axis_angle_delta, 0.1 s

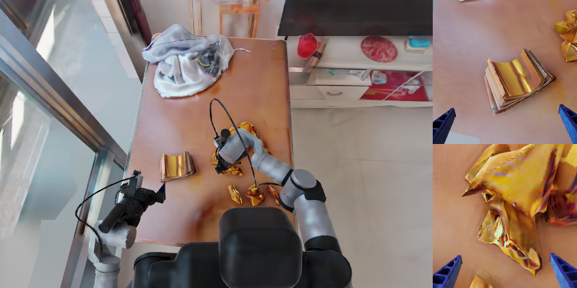R 445 -2 70, 11 11 -99, 53 -85 -4, 88. L 342 312 217, 78 -23 -58, -27 -96 3, 103. Camera 47 46 1258, 39 1 -92, -2 -100 -2

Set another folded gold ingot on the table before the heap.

right position: 0.1 -0.1 -1.8; rotation: -0.71 0.06 -0.70 0.4; gripper: 8.9
